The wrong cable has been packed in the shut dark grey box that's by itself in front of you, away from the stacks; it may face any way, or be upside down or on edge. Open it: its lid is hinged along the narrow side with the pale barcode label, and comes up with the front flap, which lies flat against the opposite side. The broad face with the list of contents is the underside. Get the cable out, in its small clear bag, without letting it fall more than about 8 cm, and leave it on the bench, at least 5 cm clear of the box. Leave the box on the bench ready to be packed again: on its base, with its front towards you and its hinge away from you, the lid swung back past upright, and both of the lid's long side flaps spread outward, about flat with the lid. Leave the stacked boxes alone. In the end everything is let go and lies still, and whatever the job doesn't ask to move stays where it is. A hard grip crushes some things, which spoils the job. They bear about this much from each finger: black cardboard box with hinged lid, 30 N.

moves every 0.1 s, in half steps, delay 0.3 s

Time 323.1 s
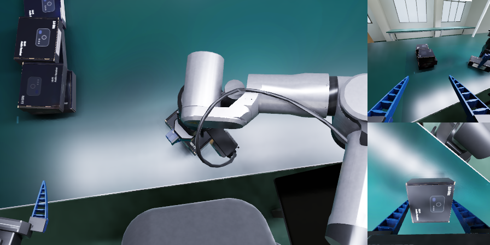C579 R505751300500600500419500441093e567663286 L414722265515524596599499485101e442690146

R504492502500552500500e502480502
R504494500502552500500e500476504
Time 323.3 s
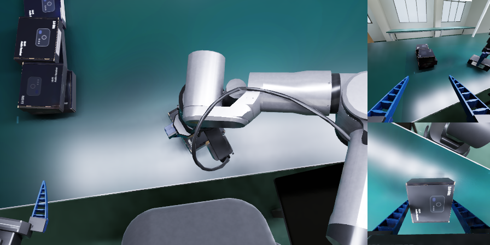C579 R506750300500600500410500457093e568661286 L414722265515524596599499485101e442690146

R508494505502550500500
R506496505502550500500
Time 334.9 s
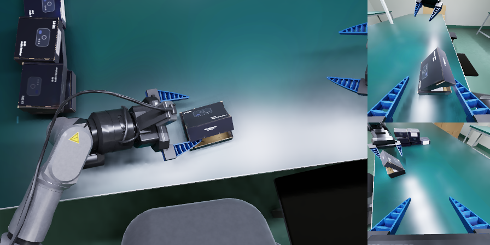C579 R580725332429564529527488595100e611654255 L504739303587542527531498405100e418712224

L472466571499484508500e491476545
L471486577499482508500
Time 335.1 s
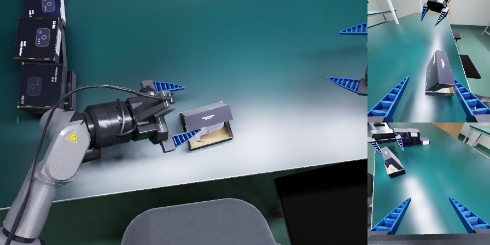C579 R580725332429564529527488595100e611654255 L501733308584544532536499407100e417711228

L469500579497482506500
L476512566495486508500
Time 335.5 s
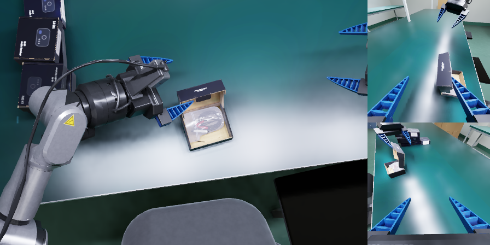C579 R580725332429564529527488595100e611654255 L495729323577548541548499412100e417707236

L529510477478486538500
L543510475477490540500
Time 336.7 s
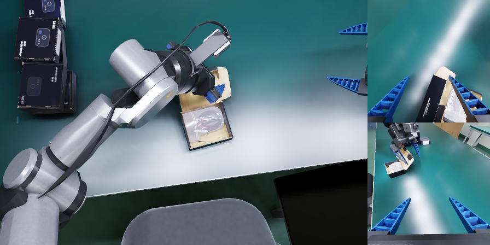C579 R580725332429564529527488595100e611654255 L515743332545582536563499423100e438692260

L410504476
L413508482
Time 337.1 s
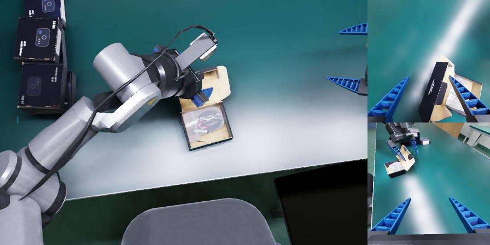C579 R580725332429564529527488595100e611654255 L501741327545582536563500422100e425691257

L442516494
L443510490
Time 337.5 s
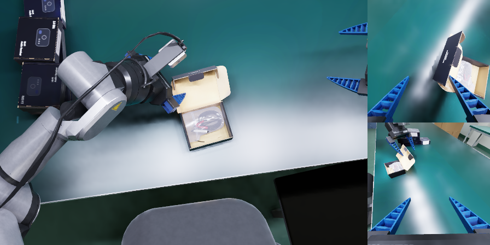C579 R580725332429564529527488595100e611654255 L488743325545582536563500422100e415692252

L461500457508510487500
L487510438513518475500
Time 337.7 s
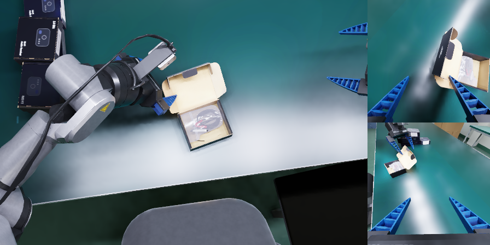C579 R580725332429564529527488595100e611654255 L482744324545582536563500422101e411693248

L508516430518524466500
L517524421516526464500
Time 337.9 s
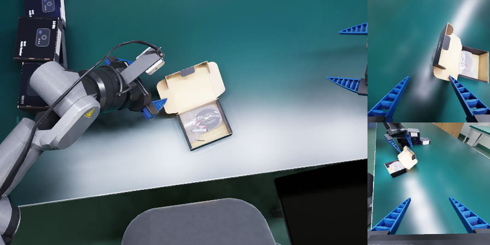C579 R580725332429564529527488595100e611654255 L478743320551578537559500420101e405694242

L514520425516524464500
L520524432514522463500
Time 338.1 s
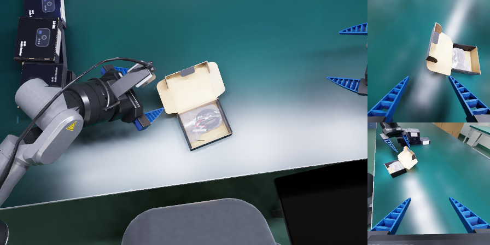C579 R580725332429564529527488595100e611654255 L480744313564568537550500414101e401697234

L523532440512520465500
L534534451508518467500
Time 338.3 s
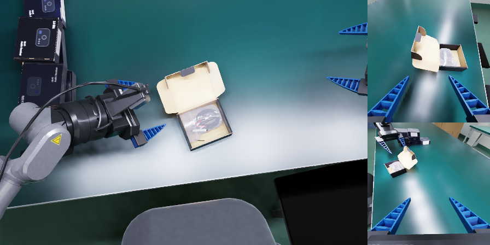C579 R580725332429564529527488595100e611654255 L483745305576556534540501409101e400700225

L539536458504516468500
L525522479500508482500
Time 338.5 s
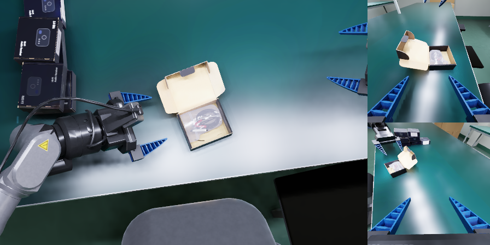C579 R580725332429564529527488595100e611654255 L485747299585544530532502405101e402704219

L505508494497500494500
hold
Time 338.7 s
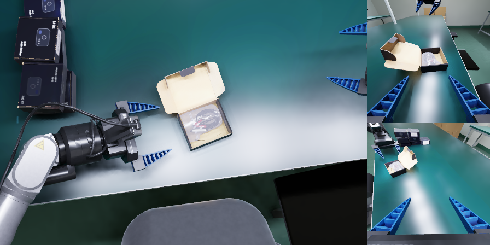C579 R580725332429564529527488595100e611654255 L489751294591533525526502403101e407708217

hold
hold
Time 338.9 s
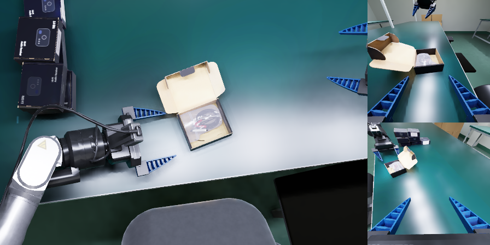C579 R580725332429564529527488595100e611654255 L490752294592531524526500403101e409710217

hold
L520506500500486500500
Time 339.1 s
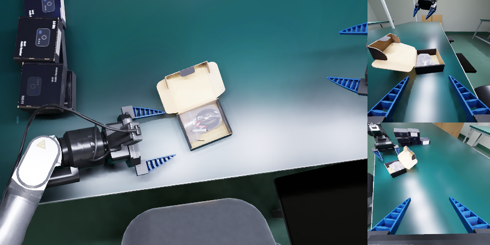C579 R580725332429564529527488595100e611654255 L490752294592531525526500403101e409710216

L538510500500472500500
L556514500500484498500
L561518511
L552516520
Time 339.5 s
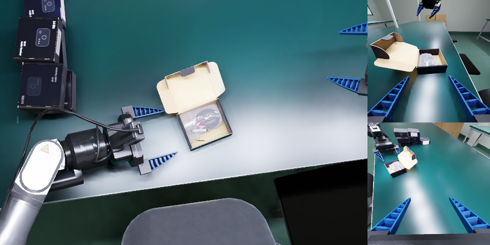C579 R580725332429564529527488595100e611654255 L493753295589531534536500407101e411711213

L542512517
L521508508500500502495
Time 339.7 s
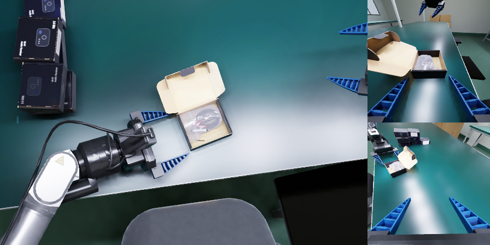C579 R580725332429564529527488595100e611654255 L499755295588530536537499407101e414713213

L508502503500500502495
L500498500502500500490
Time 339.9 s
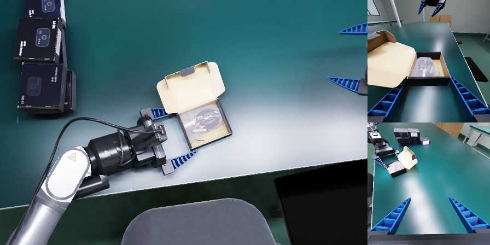C579 R580725332429564529527488595100e611654255 L504756297588530535537499407101e417714215

L500498500502500500490
L500498500500500500490
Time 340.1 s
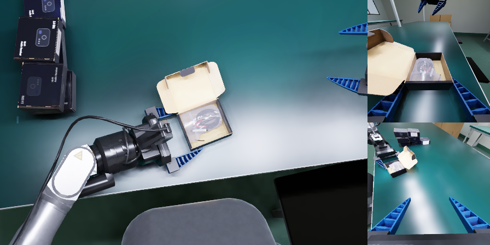C579 R580725332429564529527488595100e611654255 L505757297588531535538499407097e418715215

L500500500500500500490
L500500500500500500495
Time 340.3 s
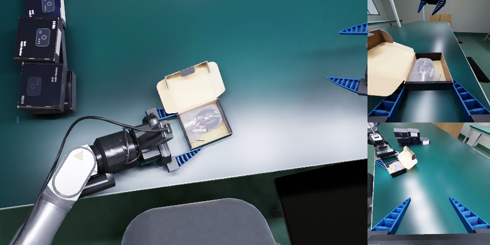C579 R580725332429564529527488595100e611654255 L505757297588531536537500407091e418715215

L500500500500500500495
L500500500500500500495
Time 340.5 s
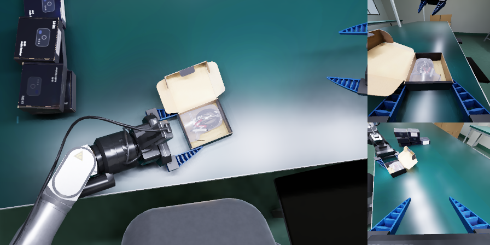C579 R580725332429564529527488595100e611654255 L505756297588531536538500407091e418715215

L500500500500500500505
hold
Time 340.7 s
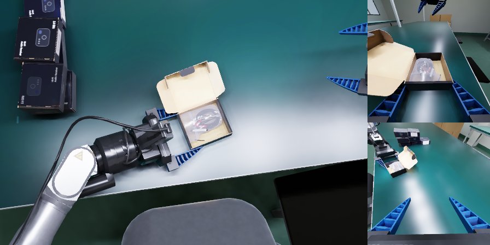C579 R580725332429564529527488595100e611654255 L505756297588531536538499407091e418715215

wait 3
L504472502502502500500
L508444505506504501500
L532440516530514503500
L554454524550524506500
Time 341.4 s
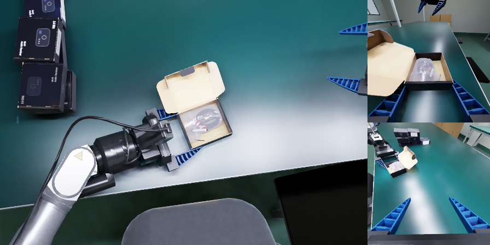C579 R580725332429564529527488595100e611654255 L505755297588531535537499407091e417714216

L567460528556526504500
L567460532556526504500
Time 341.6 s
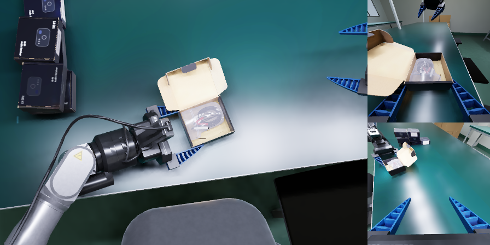C579 R580725332429564529527488595100e611654255 L507749299589529534533509406091e417714218

L563464529554526504500
L559466531554526504500
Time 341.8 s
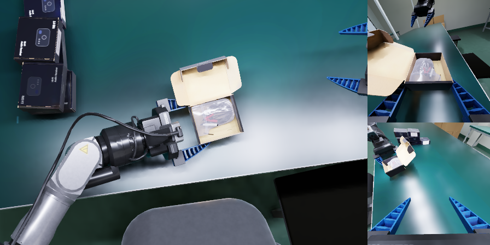C579 R580725332429564529527488595100e611654255 L514745301592524531523530407091e421714222

L553474526556522506500
L549476526559518509500
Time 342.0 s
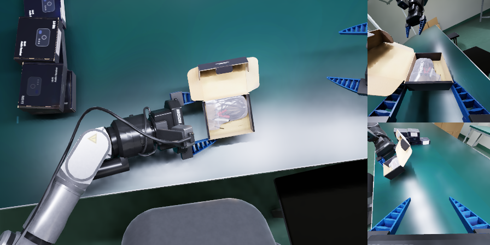C579 R580725332429564529527488595100e611654255 L520742304594520526513549414091e426714227

L546486521561514511500e522486535
L542492521563512513500e517486532
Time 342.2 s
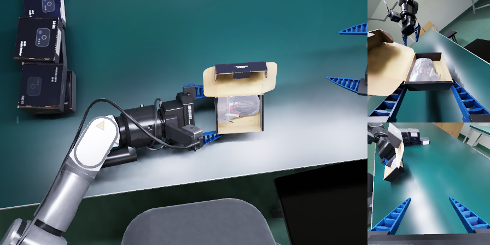C579 R580725332429564529527488595100e611654255 L526739307596518522504567426091e431714232

L539498514563512515500
L537496514563512513500
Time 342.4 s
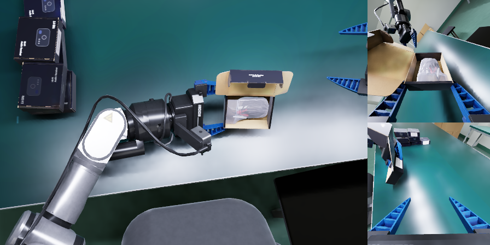C579 R580725332429564529527488595100e611654255 L530737309596517521498583444091e434713235

L527498509565512513500
L515498508565512513500
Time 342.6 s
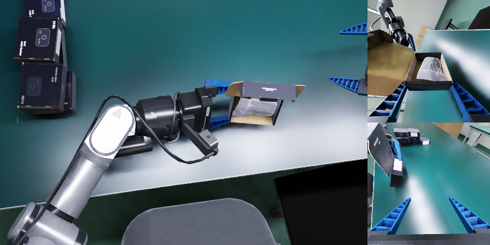C579 R580725332429564529527488595100e611654255 L534738311596518521490593465091e436712238

L508498505565512513500e497492512
L504498502567512516500e491492511
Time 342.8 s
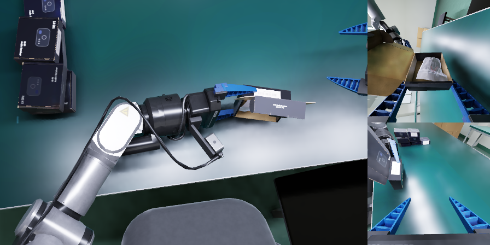C579 R580725332429564529527488595100e611654255 L537737312596518521484598490091e438711239

L500502500566514518500
L500498500566514518500
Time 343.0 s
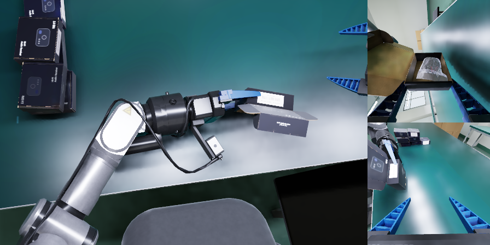C579 R580725332429564529527488595100e611654255 L538737312596517521480597516091e439711239

L500490502562512521500
L502484500560514523500e472486515
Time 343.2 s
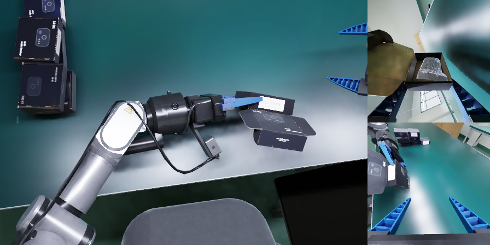C579 R580725332429564529527488595100e611654255 L538737312596518520475588541091e438711240

L500480500560516521500e471482521
L500480498558516521500
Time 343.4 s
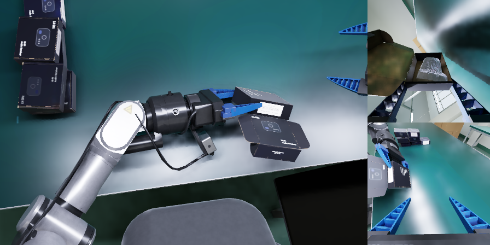C579 R580725332429564529527488595100e611654255 L538737312596521520471574561091e437710241

L502488500533508512500
L502494500508502503500
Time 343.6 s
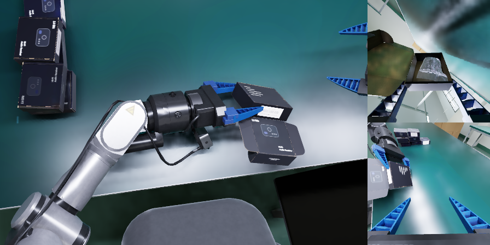C579 R580725332429564529527488595100e611654255 L537735312595524520469556577091e435709242

hold
hold
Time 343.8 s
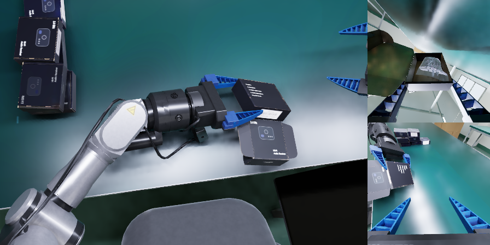C579 R580725332429564529527488595100e611654255 L538733312594526520470543585091e434708243

hold
hold
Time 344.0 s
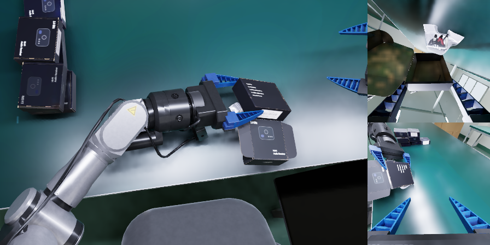C579 R580725332429564529527488595100e611654255 L538733312594526520470543585091e434708243

L509484511
L520468522
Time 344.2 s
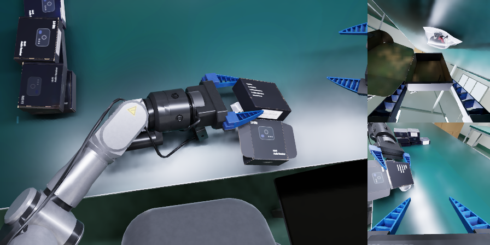C579 R580725332429564529527488595100e611654255 L538733312594526520470543585091e434708243

L512458521494498497500
L502458514486496496500
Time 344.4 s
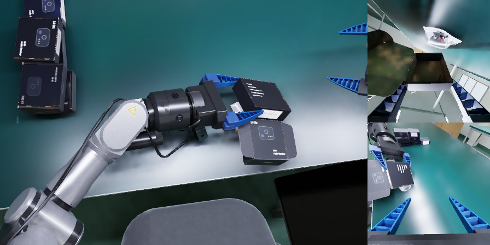C579 R580725332429564529527488595100e611654255 L538733313594526520470543585091e434707244

L468466494464490494500
L442470475447484492500e418482493
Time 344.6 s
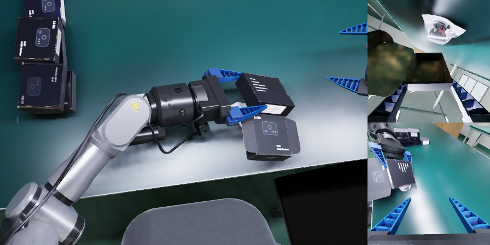C579 R580725332429564529527488595100e611654255 L540728315594526520470545584091e434706246

L431492466437482491500e414484480
L436504463431482488500
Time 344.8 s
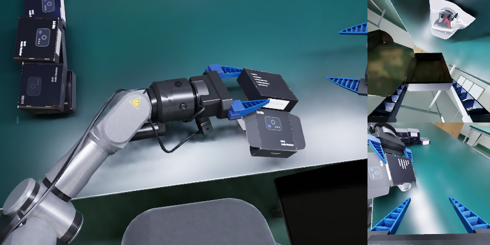C579 R580725332429564529527488595100e611654255 L538724315594526520468556576091e430704247

L440514463427478488500
L443516467427478488500
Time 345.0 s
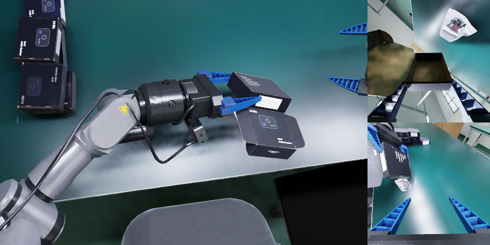C579 R580725332429564529527488595100e611654255 L531722312594528521466573558091e422702246

L446520466427480488500
L444520465425478488500
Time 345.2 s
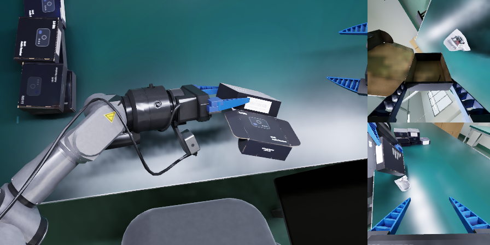C579 R580725332429564529527488595100e611654255 L524723309594529521466588533091e415701243

L444520465425478488500
L442522465425478488500
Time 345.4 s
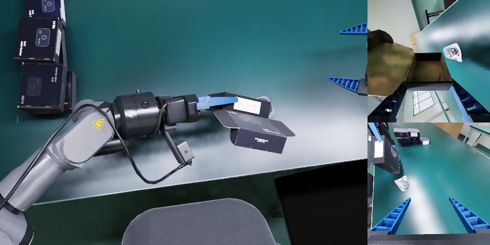C579 R580725332429564529527488595100e611654255 L519725306593530520469595505091e410700240

L441528467425480488500e470498462
L443534467425480488500e476502461
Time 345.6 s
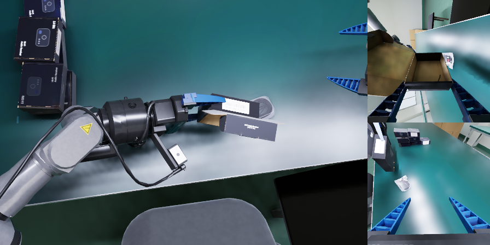C579 R580725332429564529527488595100e611654255 L513727302593531519474594476091e405698237

L446540476427478488500
L446546478429478488500
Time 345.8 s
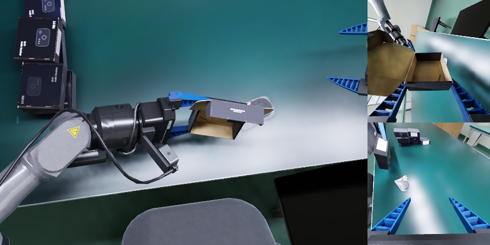C579 R580725332429564529527488595100e611654255 L507729298593532517481584449091e402698234

L446554478429478488500
L446562476429478490500
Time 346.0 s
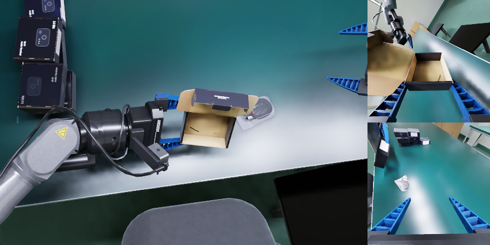C579 R580725332429564529527488595100e611654255 L502733295594531516489567427091e400698230

L446566476429478490500
L448564476429478488500
